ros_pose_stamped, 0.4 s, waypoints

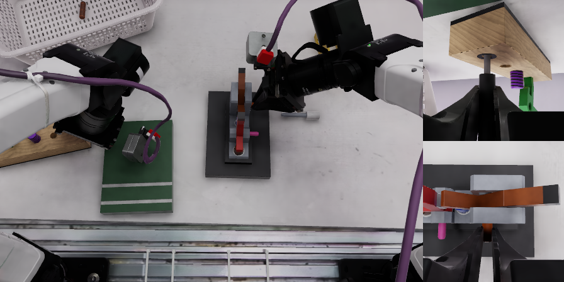R 303 -59 91, 2 82 -57, 100 -3 0, 9. L 269 292 69, 11 44 -89, -96 27 1, 14. Camera -3 17 690, 36 1 -93, 1 -100 -1
right_pose: {position: {x: 0.3028, y: -0.0593, z: 0.0907}, orientation: {x: -0.636, y: -0.617, z: -0.332, w: 0.323}}
right_gripper: {position: 0.0090}
left_pose: {position: {x: 0.2687, y: 0.2916, z: 0.0694}, orientation: {x: -0.588, y: 0.775, z: 0.144, w: 0.180}}
left_gripper: {position: 0.0142}

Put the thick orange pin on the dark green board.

right_pose: {position: {x: 0.3031, y: -0.0784, z: 0.0908}, orientation: {x: -0.636, y: -0.618, z: -0.332, w: 0.323}}
right_gripper: {position: 0.0000}
left_pose: {position: {x: 0.2689, y: 0.2915, z: 0.0682}, orientation: {x: -0.588, y: 0.775, z: 0.144, w: 0.181}}
left_gripper: {position: 0.0379}
